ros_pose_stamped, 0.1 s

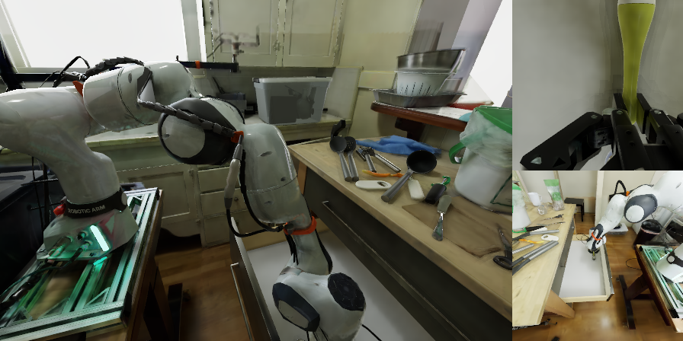R 498 -349 -392, -3 -1 -100, -100 -7 3, 16. Camera 278 -541 317, 24 86 -44, 97 -25 2
pose: {position: {x: 0.4985, y: -0.3494, z: -0.3920}, orientation: {x: 0.733, y: -0.680, z: -0.007, w: 0.012}}
gripper: {position: 0.0158}

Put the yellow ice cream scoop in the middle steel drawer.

pose: {position: {x: 0.5066, y: -0.3545, z: -0.4034}, orientation: {x: 0.736, y: -0.677, z: -0.001, w: 0.001}}
gripper: {position: 0.0000}
